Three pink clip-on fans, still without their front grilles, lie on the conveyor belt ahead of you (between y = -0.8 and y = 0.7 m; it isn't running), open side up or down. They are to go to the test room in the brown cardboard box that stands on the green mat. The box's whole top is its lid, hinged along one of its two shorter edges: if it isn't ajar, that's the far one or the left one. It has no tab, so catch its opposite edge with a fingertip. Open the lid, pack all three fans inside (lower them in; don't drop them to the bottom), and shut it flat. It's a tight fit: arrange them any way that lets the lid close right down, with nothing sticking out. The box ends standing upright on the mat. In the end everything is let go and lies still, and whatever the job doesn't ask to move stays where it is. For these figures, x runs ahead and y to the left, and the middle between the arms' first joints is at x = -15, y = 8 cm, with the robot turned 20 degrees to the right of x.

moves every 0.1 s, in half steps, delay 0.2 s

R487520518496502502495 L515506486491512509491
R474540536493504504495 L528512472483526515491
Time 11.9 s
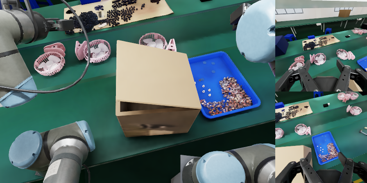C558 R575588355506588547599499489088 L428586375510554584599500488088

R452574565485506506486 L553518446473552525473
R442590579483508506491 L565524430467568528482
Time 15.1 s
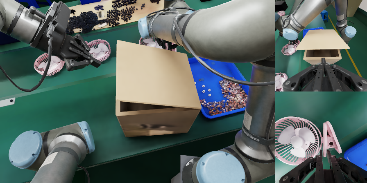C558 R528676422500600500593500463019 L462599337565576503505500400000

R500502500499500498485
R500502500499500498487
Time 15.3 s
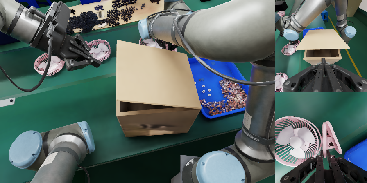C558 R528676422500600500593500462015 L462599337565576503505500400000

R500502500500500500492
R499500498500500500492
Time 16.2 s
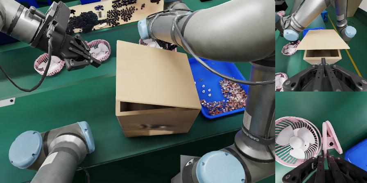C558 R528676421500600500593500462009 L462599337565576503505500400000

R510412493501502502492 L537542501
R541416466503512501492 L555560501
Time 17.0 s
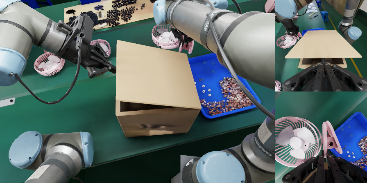C558 R546650406499600502585502448009 L475607337567574504506500400000

R602418414501530502492 L583390505501500488500
R599410418498530501492 L593408506501508493500
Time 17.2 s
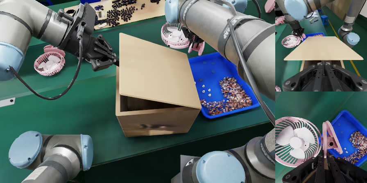C558 R555643397498600503580503440009 L482597338571570504506500400000

R597406421497530499492 L600424507502516495500
R599402425497530499492 L618440507504522494500
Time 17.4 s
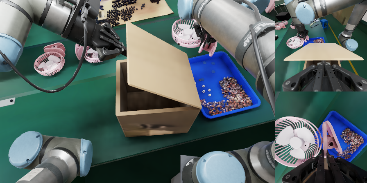C558 R564635389498600503574503433009 L490588338574568504505500400000

R597402426497530499492 L632444507504522494500
R598402423497532499492 L643460507504522494500
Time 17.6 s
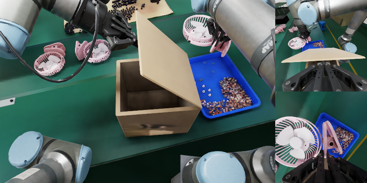C558 R573627382499600502567502426009 L499581339575566500500500400000

R597402421497532499492 L646470508502522495500
R596406419499532498492 L649488509501520493500
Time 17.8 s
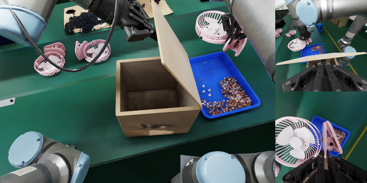C558 R582619375499600501560501420009 L511576339576565495493502400000

R595410422499530498492 L649500509503518492500
R575428437501524497492 L647520510503516492500
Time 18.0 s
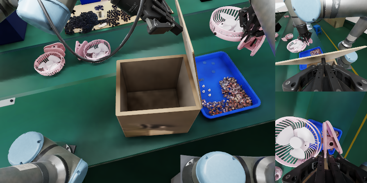C558 R591610368499600500552500414009 L525574340577563490486502401000

R559444452502520499492 L646530508502516495500
R528470476502510499492 L637550508501514497500
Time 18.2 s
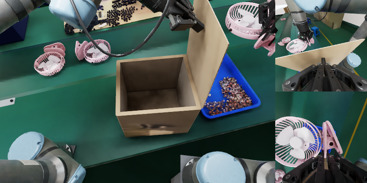C558 R599602361500600499544499410009 L538574341578561487480503402000

R513484491 L632562508501512497500
R500496500 L602564506501508497500
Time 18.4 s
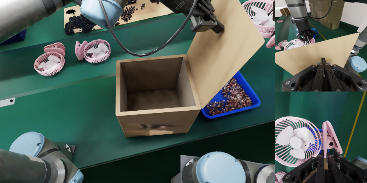C558 R603598357500600500539500408009 L552577342578560483476504403000

L578554507
L538530503
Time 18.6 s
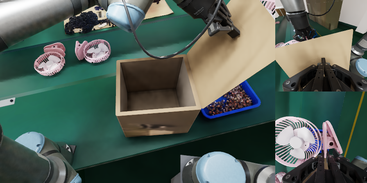C558 R604597356500600500538500407009 L563583342578559480472505404000

L517512503
hold
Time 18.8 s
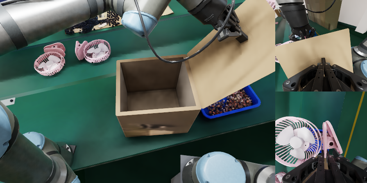C558 R604597356500600500538500407009 L569588343578559479471505404000

hold
hold
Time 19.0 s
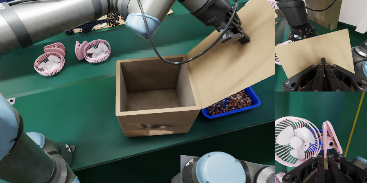C558 R604597356500600500538500407009 L571588343578559479471505404000

hold
R497472504502508499492 L479492502498498501500
R493444508503516496492 L456482502496496502500
R482398514505528493492 L416500516490482512500
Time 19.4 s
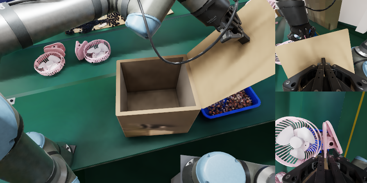C558 R604597356500600500537500407009 L570588343578559479471505404000

R474378515507534492492 L394524530483468520500
R458360515511540490492 L373552545478454527500
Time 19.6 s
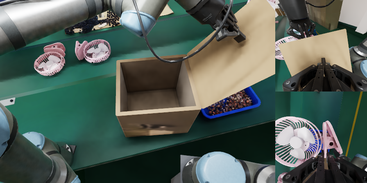C558 R604590357502600501532501405009 L566587344578560480473503404000

R448364513511542490492 L369556547475450526500
R423376508510542493492 L365562549476446524514
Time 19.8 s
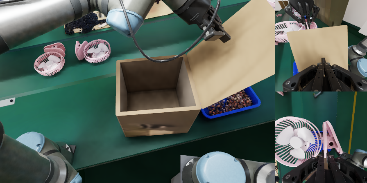C558 R601578358505600504521502402009 L555590347575564485484496401000

R409388502511540495492 L366562551476444524500
R382426493506532499492 L366566551479442520500
